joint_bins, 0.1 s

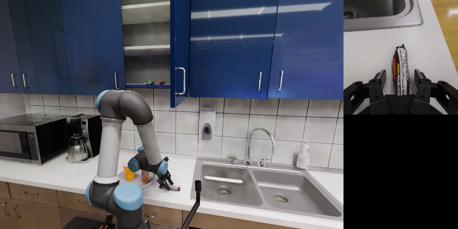R joints -193 -76 144 -164 -128 80, 358 -98 27, -5 -61 -79, -100 9 0, 50. Camera -582 -308 681, 96 20 -20, 21 -98 0

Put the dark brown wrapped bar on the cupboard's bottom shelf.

128 128 128 128 128 128 79
